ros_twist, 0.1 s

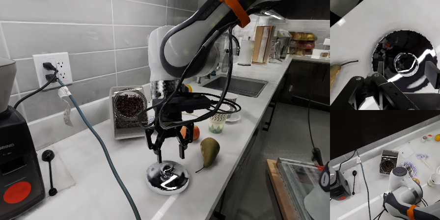R 457 51 71, -15 22 -96, 83 56 -1, 64. Camera 363 493 413, 23 -89 -40, -96 -27 3

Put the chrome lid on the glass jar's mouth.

twist: {linear: {x: 0.000, y: 0.000, z: 0.000}, angular: {x: -0.01, y: -0.04, z: 0.01}}
gripper: {position: 0.063}
